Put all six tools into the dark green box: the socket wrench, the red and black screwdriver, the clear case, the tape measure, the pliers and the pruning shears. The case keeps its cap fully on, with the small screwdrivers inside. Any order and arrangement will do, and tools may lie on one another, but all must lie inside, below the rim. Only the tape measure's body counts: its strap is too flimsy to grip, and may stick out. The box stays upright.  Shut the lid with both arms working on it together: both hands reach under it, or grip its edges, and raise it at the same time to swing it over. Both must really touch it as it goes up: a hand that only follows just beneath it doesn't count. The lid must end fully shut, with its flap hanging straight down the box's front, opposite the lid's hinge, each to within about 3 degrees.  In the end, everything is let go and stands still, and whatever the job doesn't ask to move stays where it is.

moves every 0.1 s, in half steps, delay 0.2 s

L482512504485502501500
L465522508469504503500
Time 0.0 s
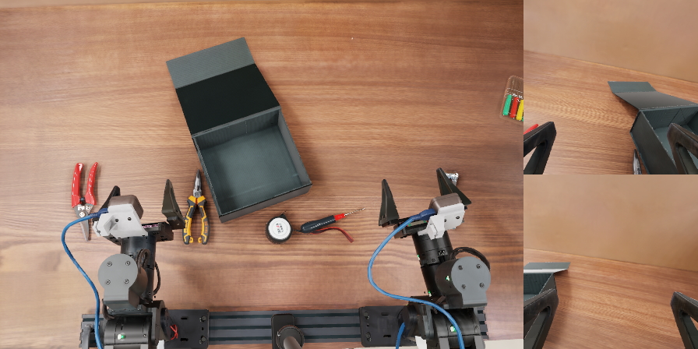C573 R566683307481499598598494519095 L448692304495514599598483507095

L443534514446510504492
L443520518441524506492
L439514524437532508491
L438514529436538510494
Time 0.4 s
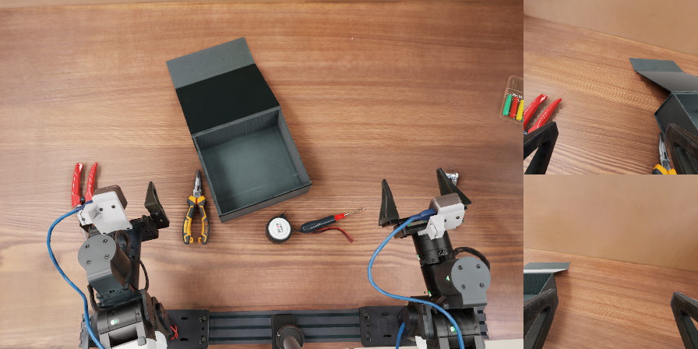C573 R566683307481499598598494519095 L437702304488540591597484520090

L427512535440538515492
L414512537441536519494
L403516537440530522492
L393522532436526523495
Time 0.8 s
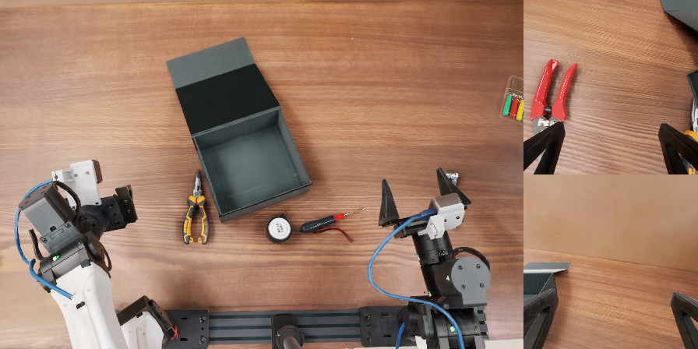C573 R566683307481499598598494519095 L426711306501578563598487514079

L401514527451520524495
L414510522461516522500
L443498512479510518500
L462492512492506513500
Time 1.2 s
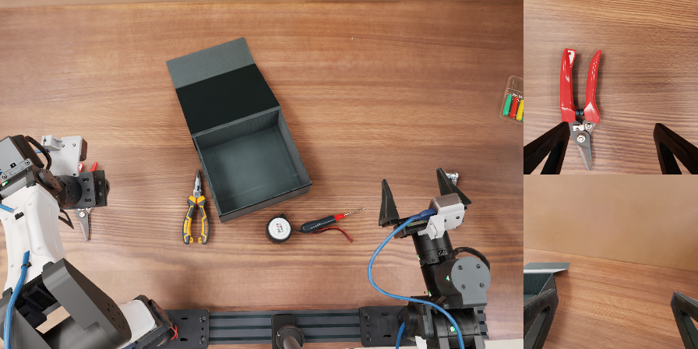C573 R566683307481499598598494519095 L414717309505595530600493505071

L476486509500504511500
L483486511503504508500
L483486512502502506500
L485486512504502505500
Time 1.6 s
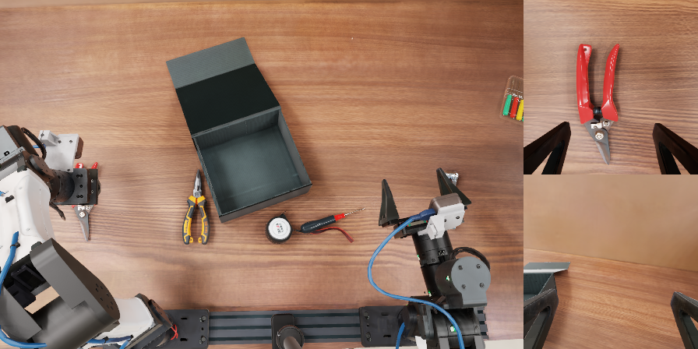C573 R566683307481499598598494519095 L410718309502597523600498503070

L489490510
L493496505
L495498504
L496498501
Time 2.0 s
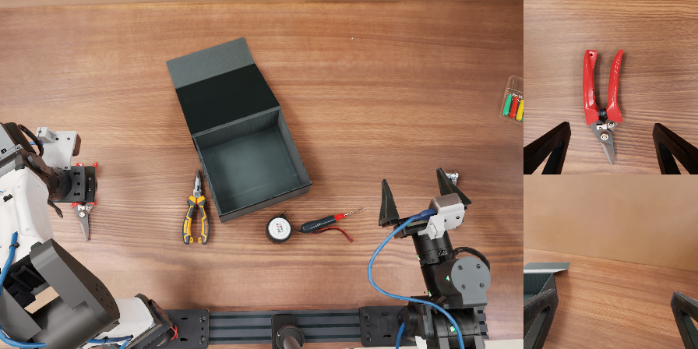C573 R566683307481499598598494519095 L409717311500597524600500502070

hold
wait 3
L495518498
L490536495500498500500
L488554491497496499500
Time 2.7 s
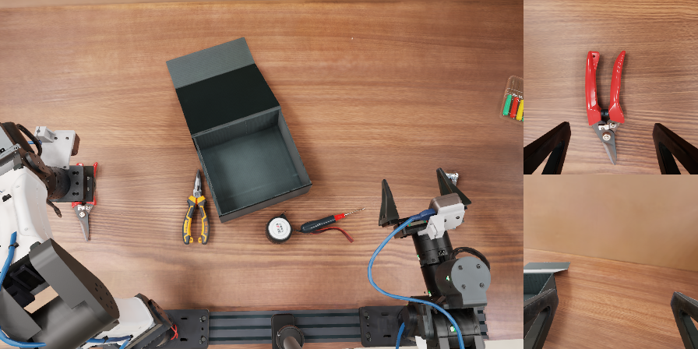C573 R566683307481499598598494519095 L408716311499597525600500502070

L499570479494496494500
L510570473491498493500
L514560474492500494500
L518540479494502496500
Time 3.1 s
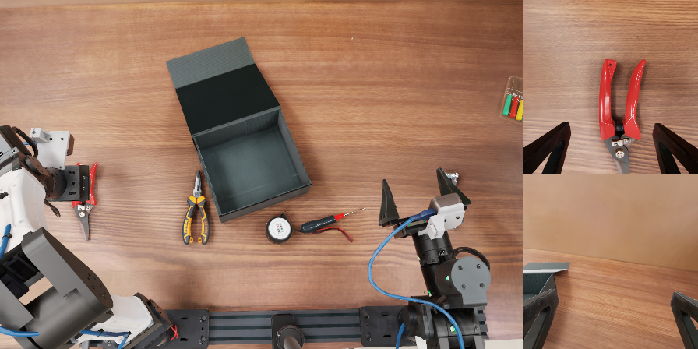C573 R566683307481499598598494519095 L403722312497596527600502504070

L519528481494500496500
L517522481494500496500
L515520482494500496500
L517522481494500496500
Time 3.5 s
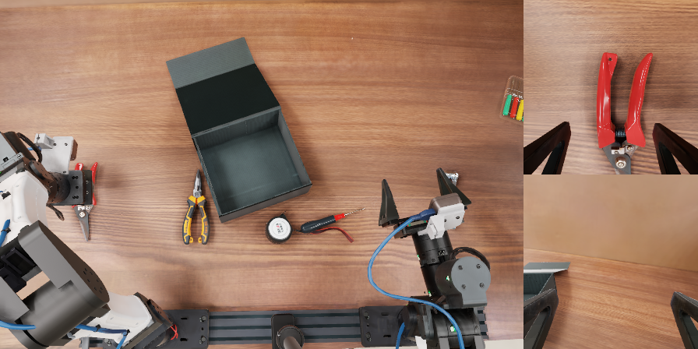C573 R566683307481499598598494519095 L404725312497596527600502504070

L517522481494500496500
L512516487496500495500
L506508494
L503504497
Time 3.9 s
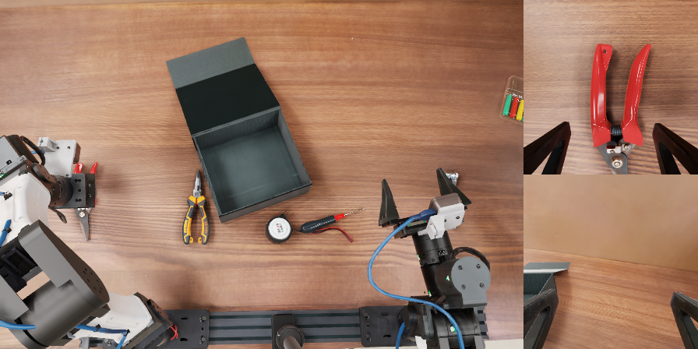C573 R566683307481499598598494519095 L405727310498597525600501504070

L503504497
hold
hold
hold
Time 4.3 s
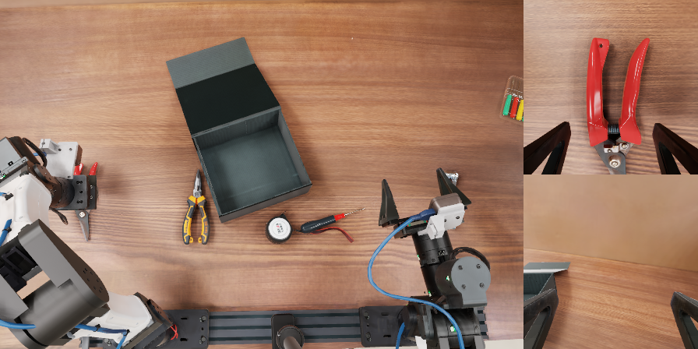C573 R566683307481499598598494519095 L405728309499597524600500504070

hold
R515512501485504501495 L503508501
R529524504473506501495 L503518501
R549532506454510502488 L504524501
R556530508443510501490 L504522499
R560534508437508501486 L504514499
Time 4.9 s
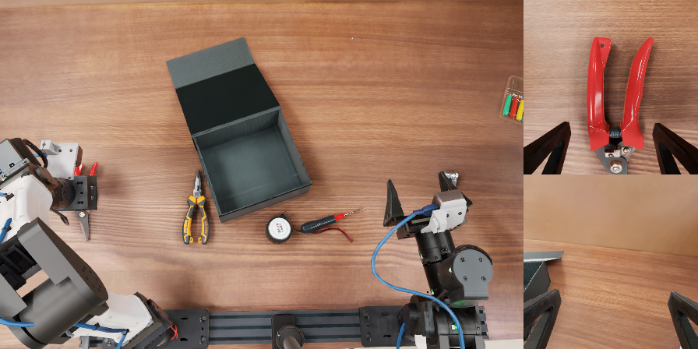C573 R570689308487513598599497513088 L405730309499597525600500505070

R558536509435506502490 L503508501
R562536512436506500486 L501504502500500500460
R565534515435506498490 L503502501500500500460
R574536516435508496486 L503500501500500500460
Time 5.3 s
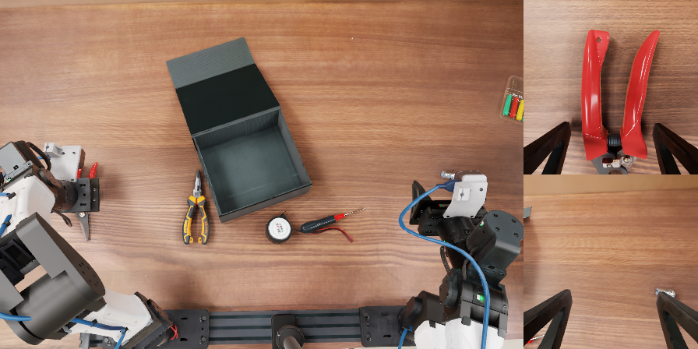C573 R583700308496553584600505502069 L405733309499597524600500505060

R583540517434512494490 L503500501500500500460
R588540515435514491487 L503500501500500500460
R589544513435514489491
R579530512449512488492 L503474501500504500490
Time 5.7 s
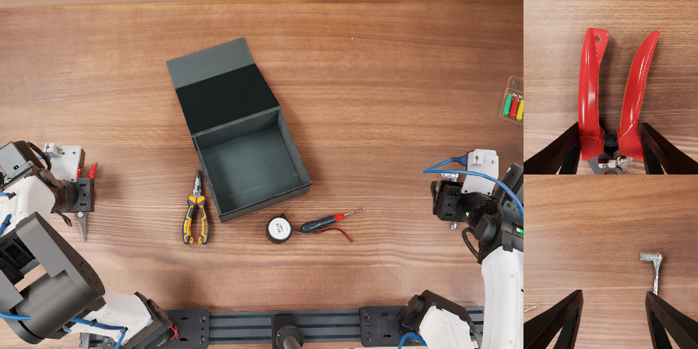C573 R593710309496584553599509493051 L405733309499597524600500505049

R565520511462510488500 L503448501501506497490
R544506505479506488500 L532418508504526494490
R530496506492502490500 L554388527515544495490
R518492504497500492500 L587378547526558495490
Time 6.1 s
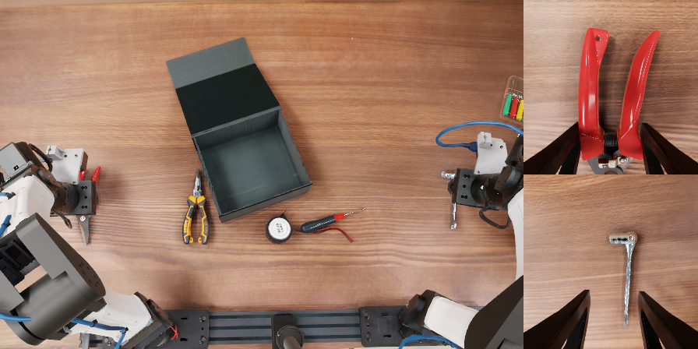C573 R602717310499597526599505485041 L408732306504598518600495503049

R512492504 L622388556530568494490
R510494505 L647404549526570489490
R510494505 L653410543524568485490
R508496506 L653408543524566483490
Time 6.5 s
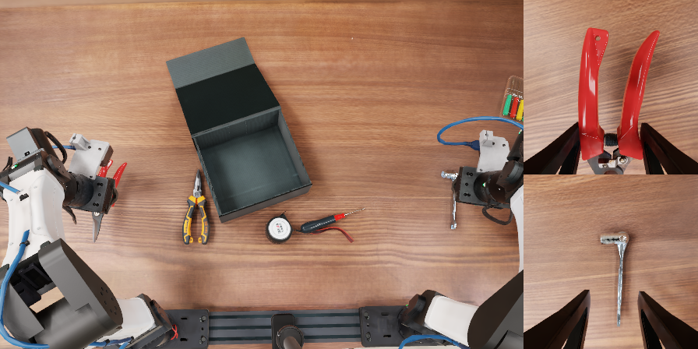C573 R604717310501597524599502485041 L424719307515597518596489475049

R505498502 L655404540526564482490
L660408538525564480490
L665414534524564479490
L671428532522564477490
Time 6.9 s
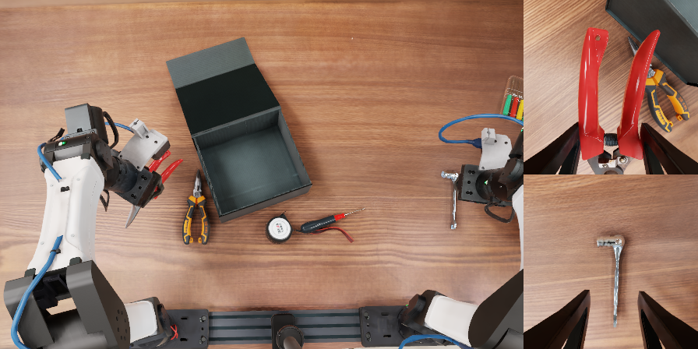C573 R605716310502597524599501485041 L450711311530594513580483442049

L674442529519564476490
L667464521513560476490
L658476520511556477490
L626476521512544479490
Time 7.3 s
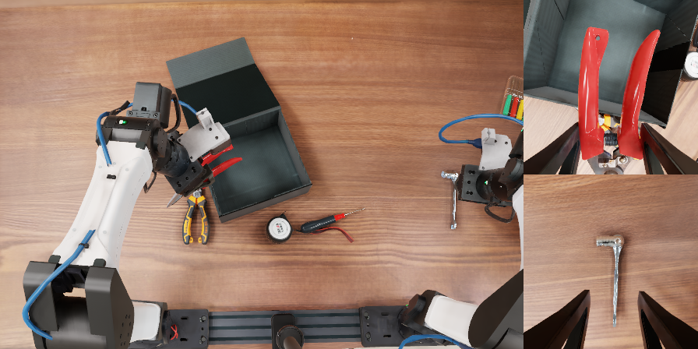C573 R605716310503597524599501485041 L477704314542591506553482417049

L598474520510534481490
L559468517512520485490
L538466518510512488490
L524466515510508488490
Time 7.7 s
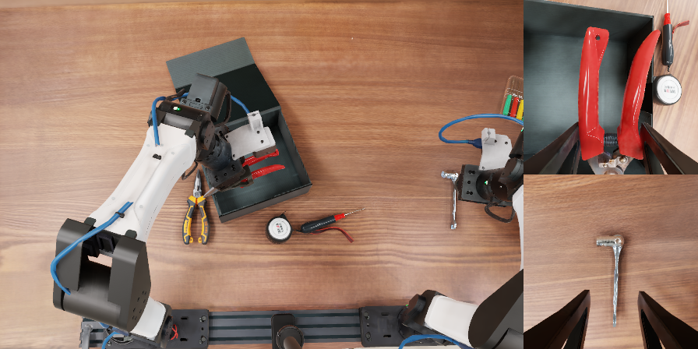C573 R605716310503597524599501485041 L494706315547588496532479408049

L522466515509506490490
L522468513509506490490
L522468513509506490490
L518474508507506491490
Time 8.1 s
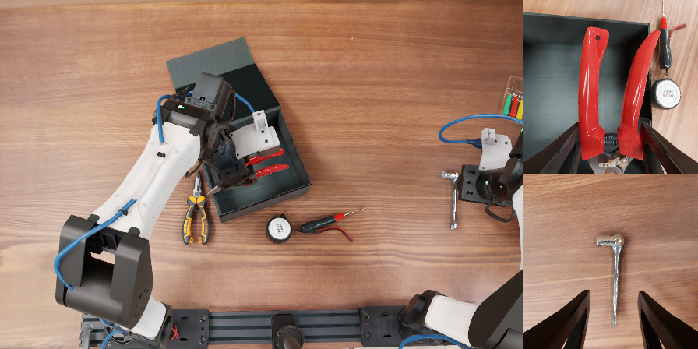C573 R605716310503597524599501485041 L496706316549587496530480407049

L512482504504504494490
L505490502
L503494501
hold
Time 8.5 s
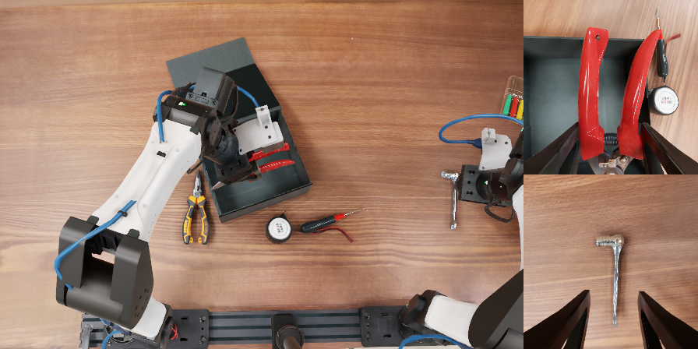C573 R605716310503597524599501485041 L498703317552586498527481406049

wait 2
R502524499500502500500 L508514504
R503548497 L517530507
R502576493 L512552504
R492598477493504505500 L499574492492498503490
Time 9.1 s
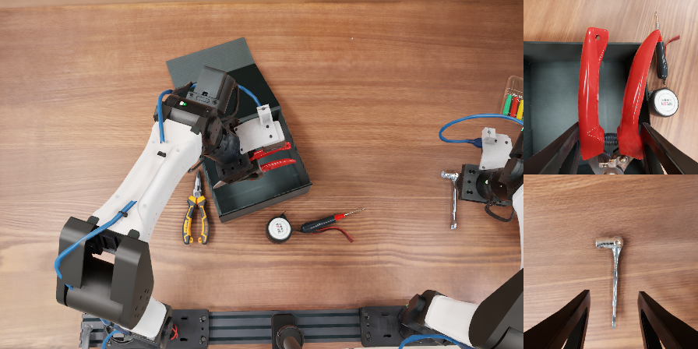C573 R606717312504597526599500485041 L499702318553585499526483405049

R489588476493502505500 L485588476486496507490
R489568476493502505500 L480592469484496510490
R491542482 L485598469481496519490
R490526484 L489604470479496531490
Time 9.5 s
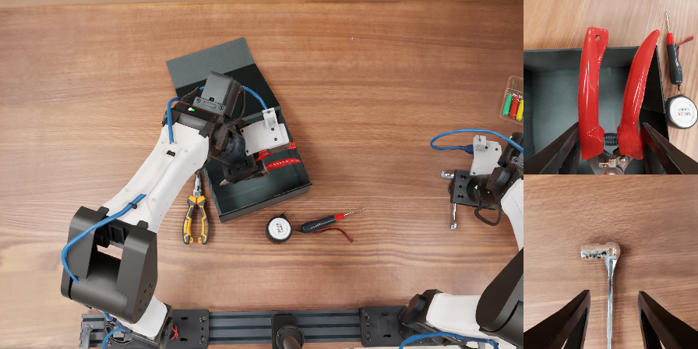C573 R607729312504597526599500484041 L501709320554584501524486404049

R490518484 L494606472479496542490
R490516484 L493600475481494547490
R490516484 L493580487486490539490
R491516486 L494558502494490530490
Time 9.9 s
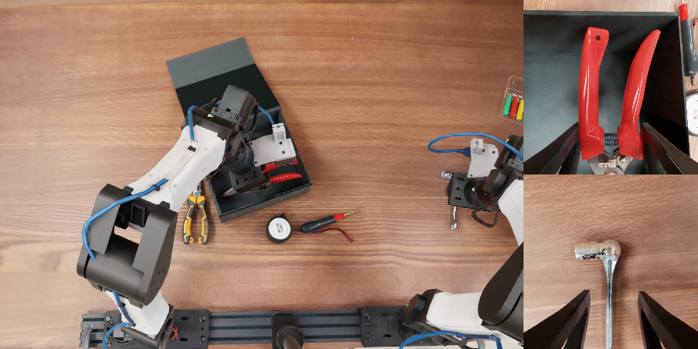C573 R607731312504597525599501484041 L503722316544590493524481405049

R492512488 L488532508499490520490
R496506495 L486520509501492515490
R499502496 L486514507500492511490
L487514507499494509490
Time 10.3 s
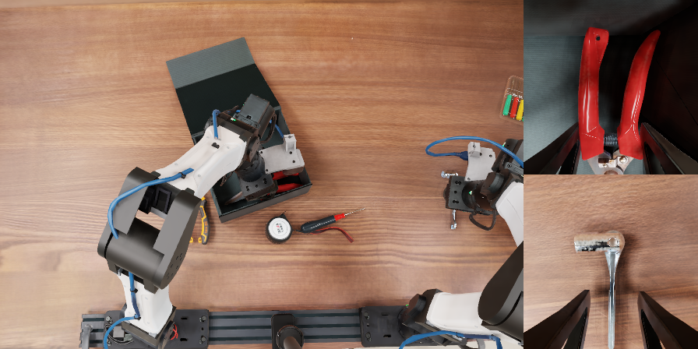C573 R606733310503597524599501484041 L504729314533594489527479406049

L489514504499494509490
L486516503499494509490
L488512502499494509490
L492508501499496504490
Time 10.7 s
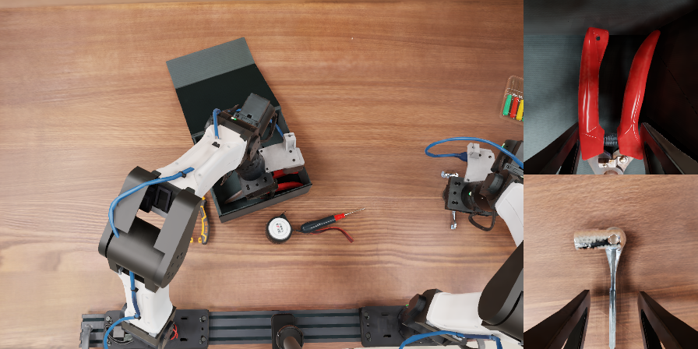C573 R606733310503597523599501484041 L504730315532594489528480406049

L496506499
L497504499
L497502499
L497502497
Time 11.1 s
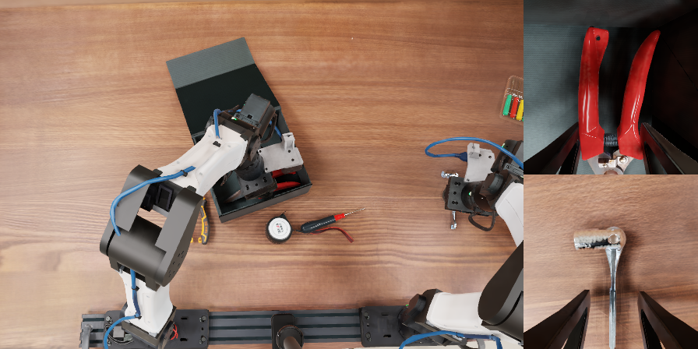C573 R606733309503597523599501483041 L503731315530595490531481407049

L497502497
L497502497
L497502497
L499502496
L499502496
L499502496
L498502494
L499502496
L499502496
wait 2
R500500506500500500460 L501500497500500500514
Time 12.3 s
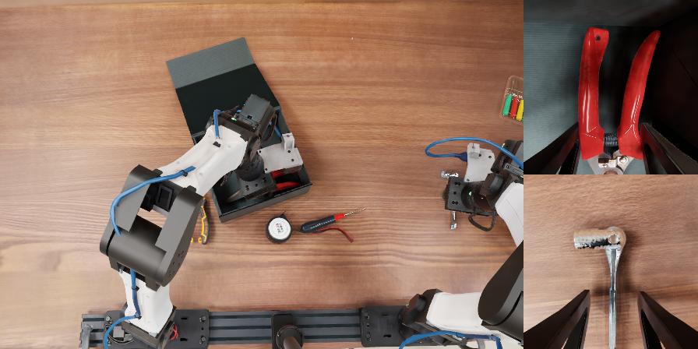C573 R606733309503597523599501483041 L503731315530595490531481407049

R501500510500500500460 L501500497500500500509
R501500510500500500485 L499500498500500500507
R503500509
R503498509 L494478500
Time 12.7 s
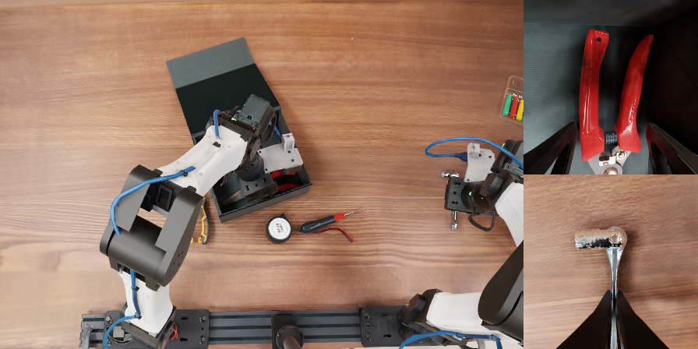C573 R606733309503597523599501483005 L503731315530595490531480407058

R503498509 L490454501
R503474509 L487426507
R503448509500502500496 L491398522508500497500
R471420519503514497496 L494380536514500493500
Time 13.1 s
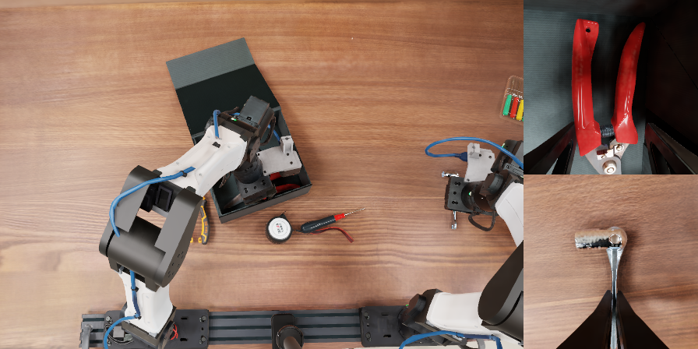C573 R606733309503597523599501483005 L501730312528595485531477408058

R441400532509524495496 L493376541518498491500
R397408539511534494496 L488384536521472493500
R374428539509542497496 L484392531523448494500
R362442535508548497496 L455416512522426496500
